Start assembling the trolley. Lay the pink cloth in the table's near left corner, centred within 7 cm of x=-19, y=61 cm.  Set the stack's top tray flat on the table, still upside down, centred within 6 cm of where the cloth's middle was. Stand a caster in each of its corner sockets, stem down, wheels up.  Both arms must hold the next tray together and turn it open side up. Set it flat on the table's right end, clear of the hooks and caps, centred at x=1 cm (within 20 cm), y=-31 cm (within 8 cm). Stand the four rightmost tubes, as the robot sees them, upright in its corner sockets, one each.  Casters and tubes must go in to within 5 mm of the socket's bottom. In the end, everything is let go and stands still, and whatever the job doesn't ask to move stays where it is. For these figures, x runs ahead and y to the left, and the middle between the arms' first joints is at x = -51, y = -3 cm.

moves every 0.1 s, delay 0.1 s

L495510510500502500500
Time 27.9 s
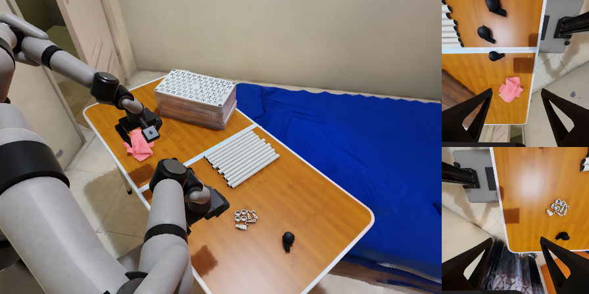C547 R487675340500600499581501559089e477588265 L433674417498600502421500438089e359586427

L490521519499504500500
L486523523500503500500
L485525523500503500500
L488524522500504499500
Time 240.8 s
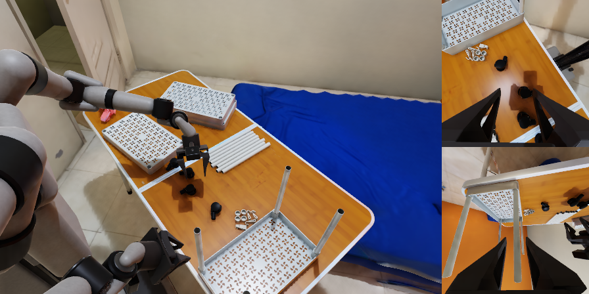C547 R479671318560572535450500586036e441566246 L480692391511580441401502484058e386628423

L527519484493506498500
L519512483494506498500
L516509487496505498500
L515510492497504499500
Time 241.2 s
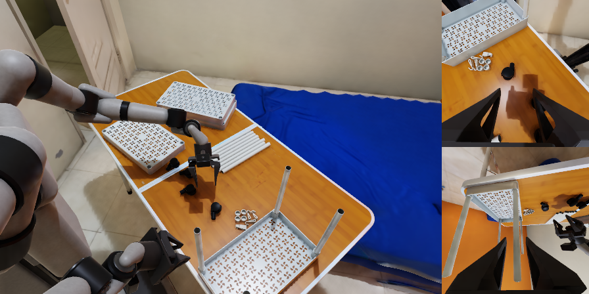C547 R479670318560572536449499586036e441566246 L488698386508575435400504491058e396634417

L514510492497503499500
L510508491497503499500
L508506493497503499500
L507505495498502500500
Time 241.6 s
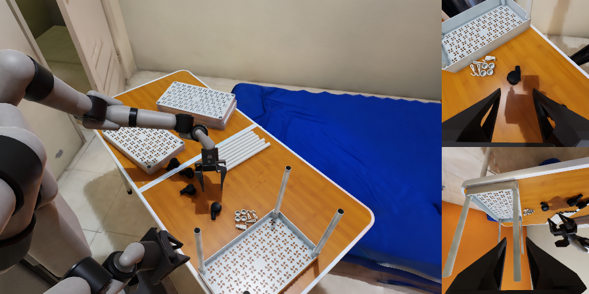C547 R479670318560572536449499586036e441566246 L494702383507573431400506496058e403637412

L505505496
L504503496499502500500
L504503498e510496496
L503504498499501500500e510495497
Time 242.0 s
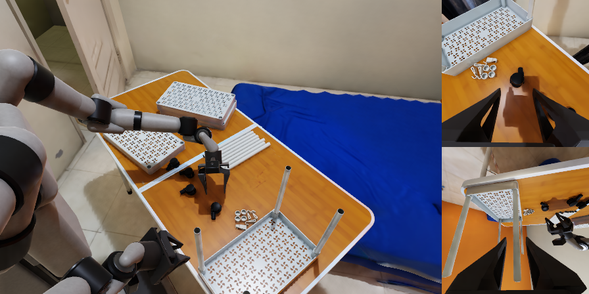C547 R479670318560572536449499586036e441566246 L495703382506572430400505497058e407637410

L503504498499501500500
L507499497
L505498497
L503498500
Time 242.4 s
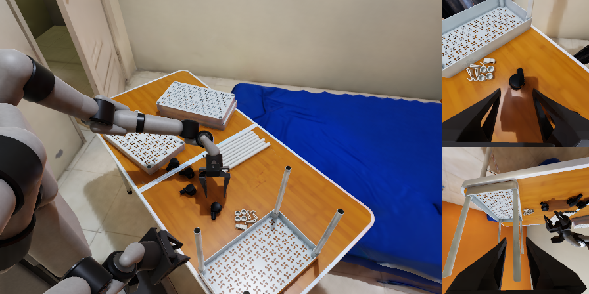C547 R479670318560572536449499586036e441566246 L496705380504570429400504499058e409637409

L501499502
L501499502
L501499502
L501499502
L501499502
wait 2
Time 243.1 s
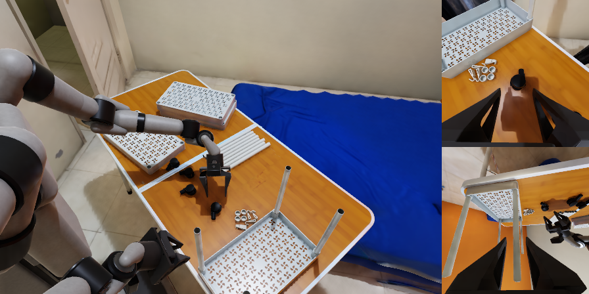C547 R479670318560572536449499586036e441566246 L496705381504570429400505499058e410637408

hold
L500509496499500499491
L499517492500500499491
L499518490500500500495
L499515487
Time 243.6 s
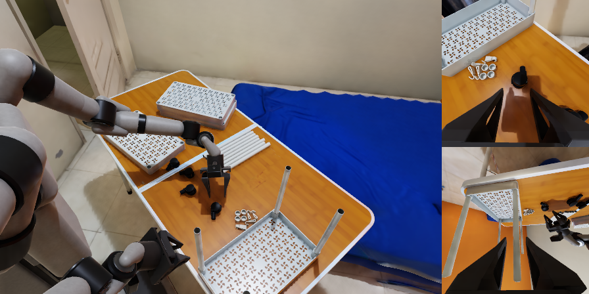C547 R479670318560572536449499586036e441566246 L497708381505571430400506499048e411637407

L500512489
L501508491
L500506493
L500505494
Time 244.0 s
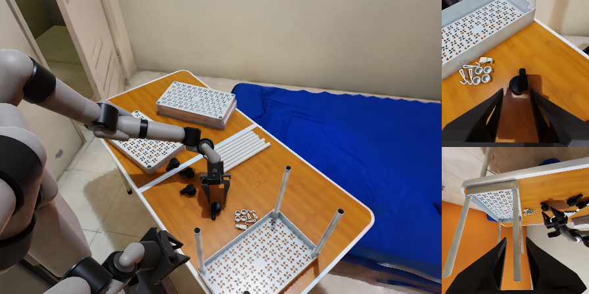C547 R479670318560572536449499586036e441566246 L497712378505571430400506500048e413639405

L500506494
L500506493
L500506493
L500505494
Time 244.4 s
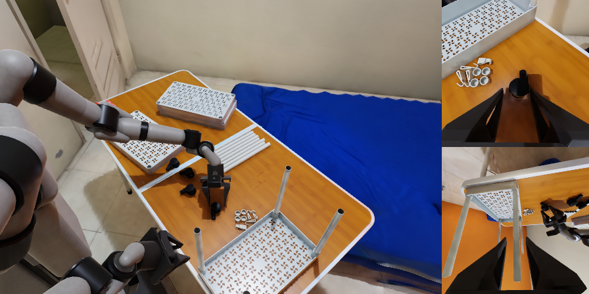C547 R479670318560572536449499586036e441566246 L497713376505571430400506500048e413639404

L500504495
L500502497
L500501498499499500460
L500501498499499500460
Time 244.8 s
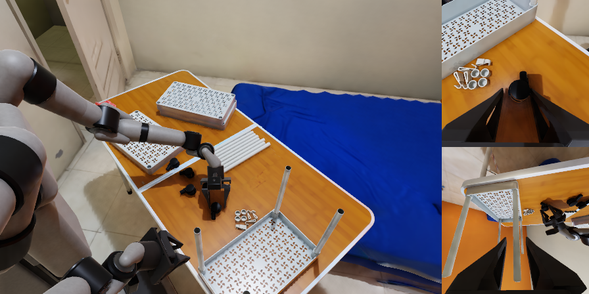C547 R479670318560572536449499586036e441566246 L497714375505571430400506500042e414640403

L500502498499500500465
L499502498499500500465
L499501498500500501465
L499501498
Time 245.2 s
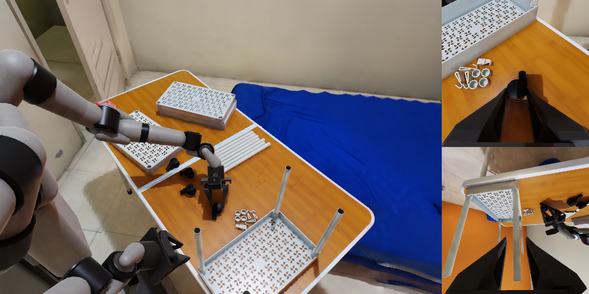C547 R479670318560572536449499586036e441566246 L497714375505571430400506499036e414640403

L498502499
L498502499
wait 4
L496477505503498501490
L493454510506495502490
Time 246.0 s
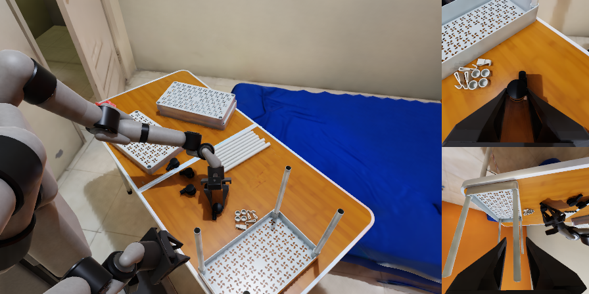C547 R479670318560572536449499586036e441566246 L496714374504571430400505499036e412639404

L486459525508495501490
L489472543508493499490
L481487542507494501490
L484494523504497502490
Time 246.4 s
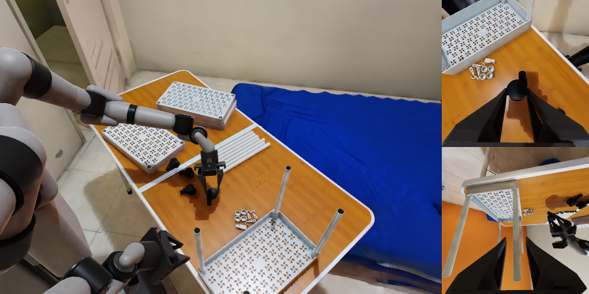C547 R479670318560572536449499586036e441566246 L491700382507577437400504493036e401633416

L486494523504497501490
L485490526505496500490
L481490534506496501490
L487493529505496501490
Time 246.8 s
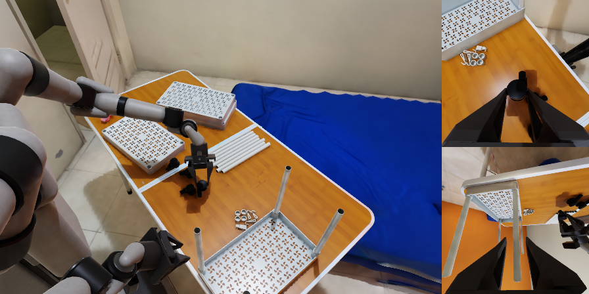C547 R479670318560572536449499586036e441566246 L483699390507580441401501489036e393629421

L487493527504496500490
L485491527504497500490
L481491535506496501490
L487492527505497500490
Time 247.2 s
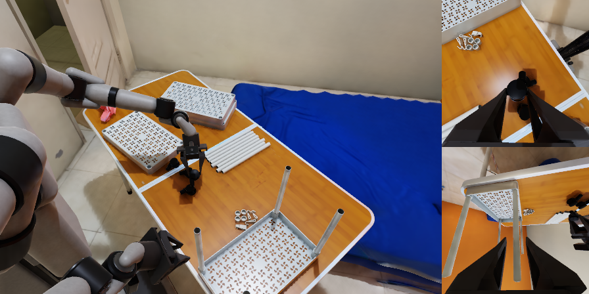C547 R479670318560572536449499586036e441566246 L476697400508583445401500485036e386624425

L487492525504497500490
L485492526504497500490
L481492534506496500490
L487493527505497500490
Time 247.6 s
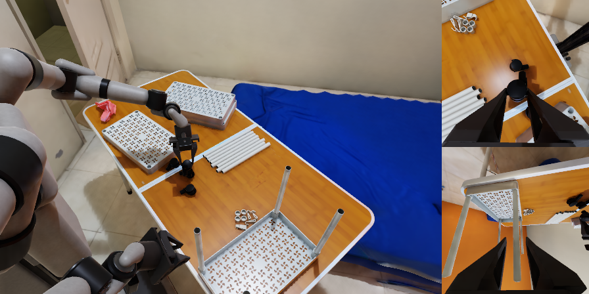C547 R479670318560572536449499586036e441566246 L469696410508587451402498481036e380619428

L488493525504497500490
L486492527505497499490
L482491535506496500490
L488492528505497500490
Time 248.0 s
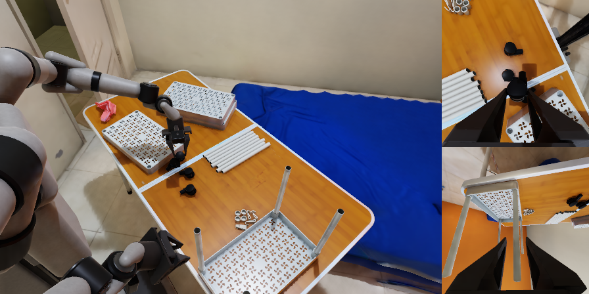C547 R479670318560572536449499586036e441566246 L461695420508589456403498477036e374614429

L488492525504497500490
L486492528505497499490
L482492536506496499490e484489502
L489492529505497499490e488493501
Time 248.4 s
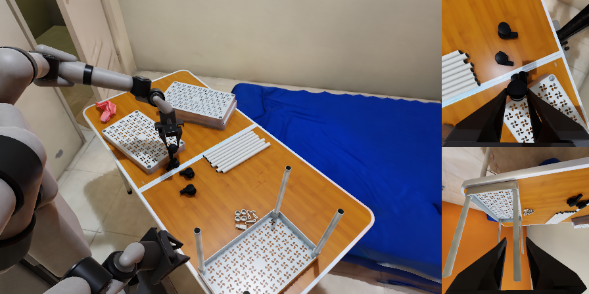C547 R479670318560572536449499586036e441566246 L454695429508592461404497473036e370610430

L489493526505497500490
L484496526505498501490
L479496533506497501490
L485496526504497500490
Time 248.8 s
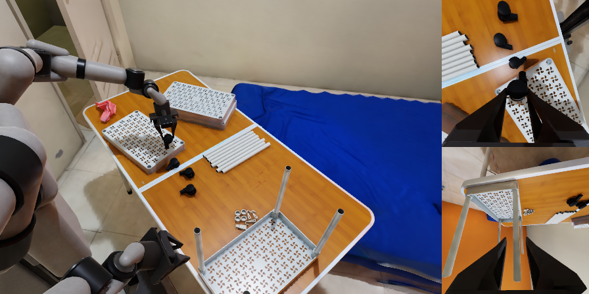C547 R479670318560572536449499586036e441566246 L448692439509594467405498469036e366606431

L486496528505497500490
L485496531505497500490
L481496536506496500490
L486496530505496500490
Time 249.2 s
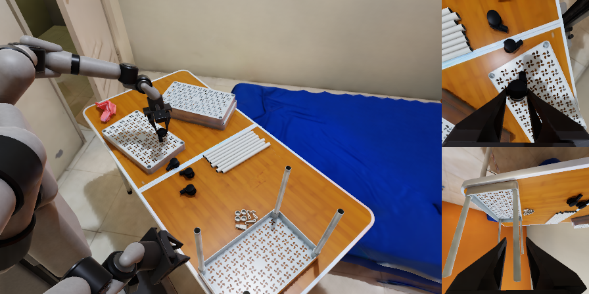C547 R479670318560572536449499586036e441566246 L441692449509596472406498466036e363603430

L487496527505497500490
L486496529506497499490
L480497536507496500490
L484497529505497500490
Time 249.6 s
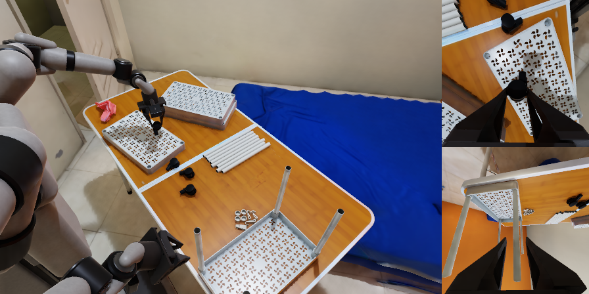C547 R479670318560572536449499586036e441566246 L434693459509597478408499462036e360601430

L487497527505497500490
L485497530505497500490
L482497535506497500490
L485497528505497500490
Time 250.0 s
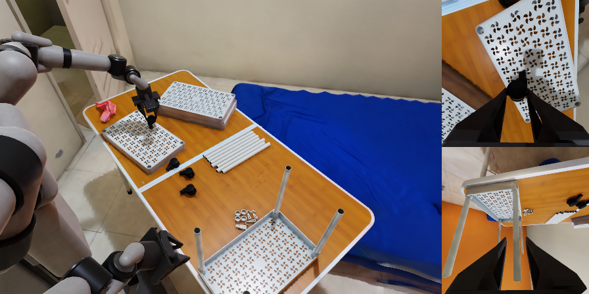C547 R479670318560572536449499586036e441566246 L427693469508598484409500458036e359601430

L487498525505497500490
L485499529505497500490
L482499535506496500490
L487498526505497500490
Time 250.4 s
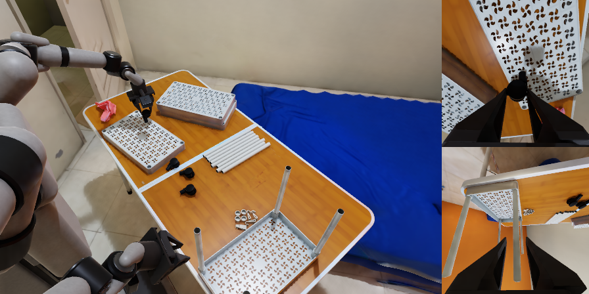C547 R479670318560572536449499586036e441566246 L419694480506599490411501454036e359601430

L488499523505498500490
L486500528505498500490
L482500534506496500490
L487500525504497500490
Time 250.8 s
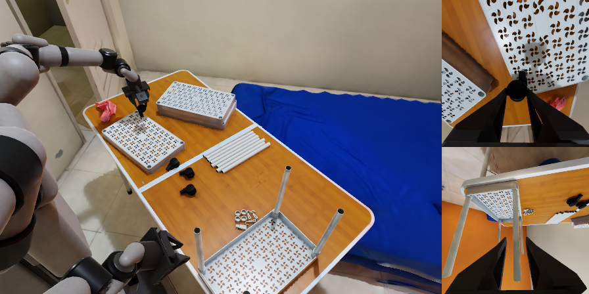C547 R479670318560572536449499586036e441566246 L412695490505600496413502450036e359603430

L493500518503498499490
L495499517503499499490
L494499517504499499490
L494498516503498499490
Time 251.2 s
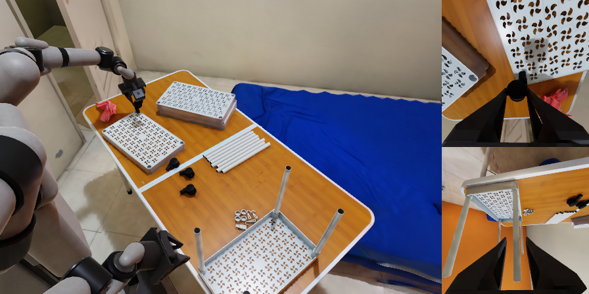C547 R479670318560572536449499586036e441566246 L407696497503600501415503448036e361605431

L497498512502499499490
L499498511
L499498509502500499490
L499498508
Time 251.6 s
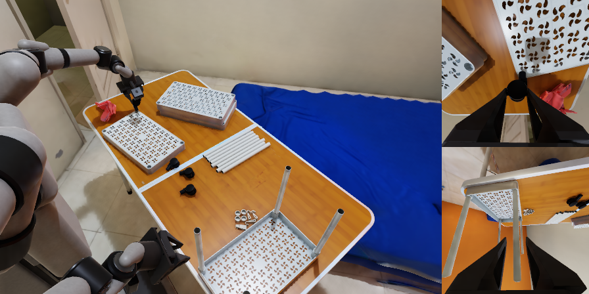C547 R479670318560572536449499586036e441566246 L404697501503600503415505447036e362607431

L499498507502499500490
L500497509
L500496508
L501496507
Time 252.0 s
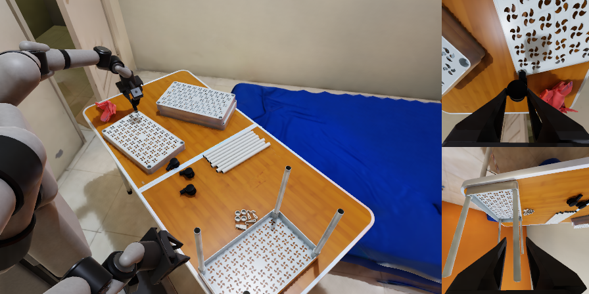C547 R479670318560572536449499586036e441566246 L403697503503600504416504446036e363608431

L501496505
L503496503
L503496503
L503496503
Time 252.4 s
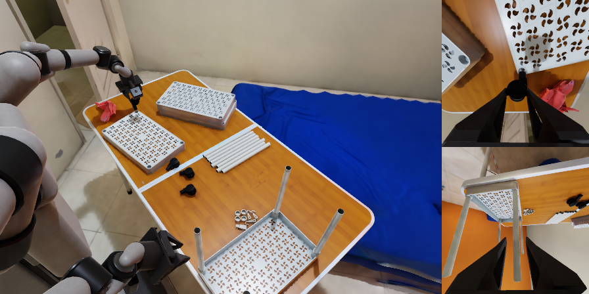C547 R479670318560572536449499586036e441566246 L403697504503600504416505446036e363609431

L503496503
L502496503
L501497502
L501498501
hold
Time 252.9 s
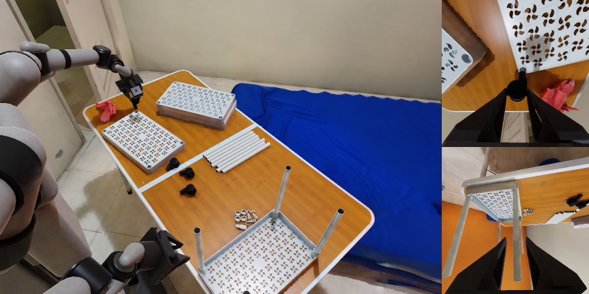C547 R479670318560572536449499586036e441566246 L403697504503600505416505446036e363609431

hold
L500507499
L499513497500499501490
L501513497
L500511497
L499508498
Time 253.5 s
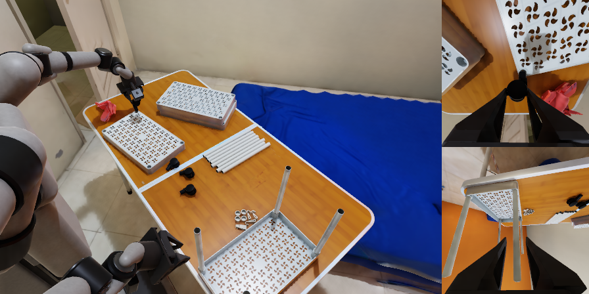C547 R479670318560572536449499586036e441566246 L403700503502600505416505446036e364610431

L499505499
L498505500
L497506500
L497507500
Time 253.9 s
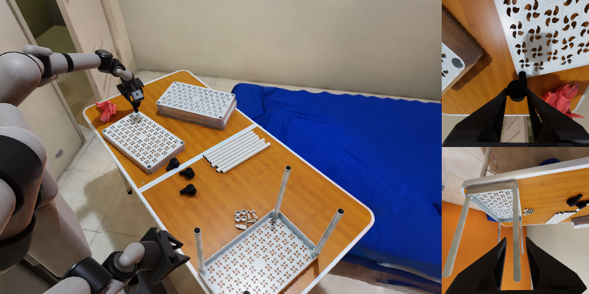C547 R479670318560572536449499586036e441566246 L403701503503600505416505446036e364611431

L499506501
L499504499505500503490
L500503497509500507490
L500502494512501509490
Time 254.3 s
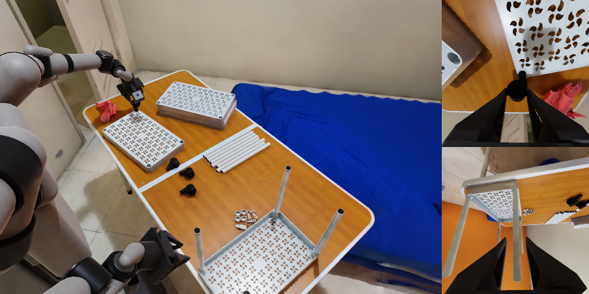C547 R479670318560572536449499586036e441566246 L403701505500599511416506446036e364611431

L500501494513501509490
L500502493514501510490
L501502494513500510490
L500502496507500506490
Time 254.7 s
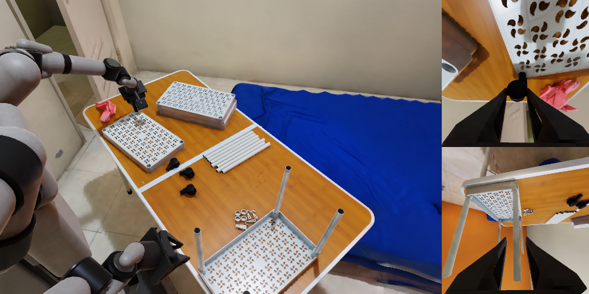C547 R479670318560572536449499586036e441566246 L403701503487595529416505446036e360606430

L501502496508500505490
L501502496511500508490
L503504493509501508490
L503503494503500503490
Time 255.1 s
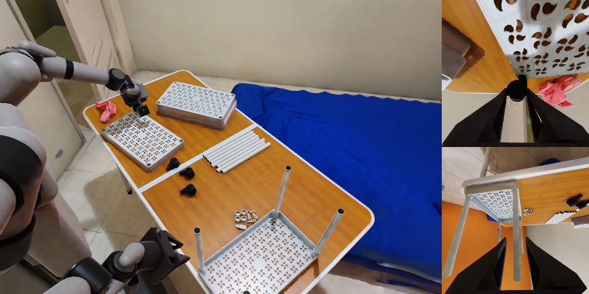C547 R479670318560572536449499586036e441566246 L403702502477587543415504447036e360607430

L501502496
L499502497
L499501497
L500502497
L500502497
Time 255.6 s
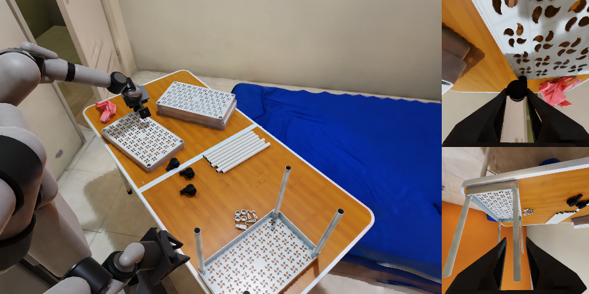C547 R479670318560572536449499586036e441566246 L404702502477587544415504448036e360608430

L499502498
L499501498
hold
hold
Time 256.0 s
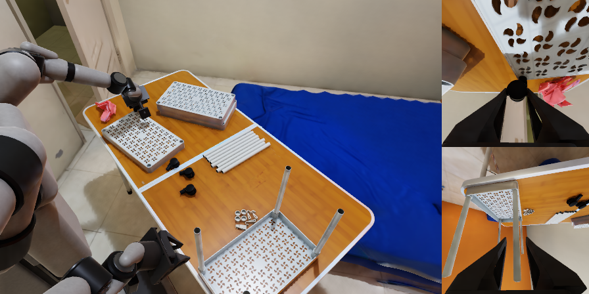C547 R479670318560572536449499586036e441566246 L404702502477587544415504448036e360607430

hold
hold
L500502500
L500503500
L499503500
L502501500
L502500501
L502501501
L502501501
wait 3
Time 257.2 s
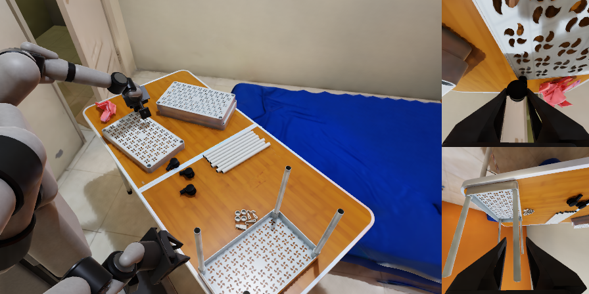C547 R479670318560572536449499586036e441566246 L404702502478587544415505448036e361608430

L500500500500500500519
L500499499500500500519
L500499500500500500518
L498498502
L500486500
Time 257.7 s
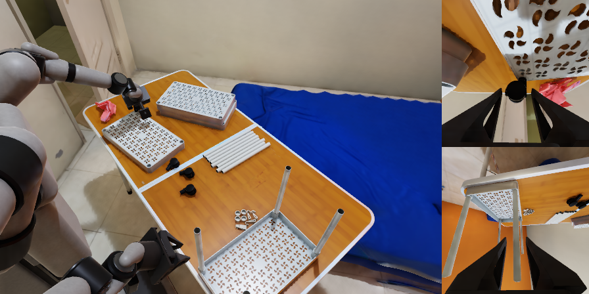C547 R479670318560572536449499586036e441566246 L405703501478587544415504448053e360607430

L501475497
L500468496
L500462501
L506472491500504501500
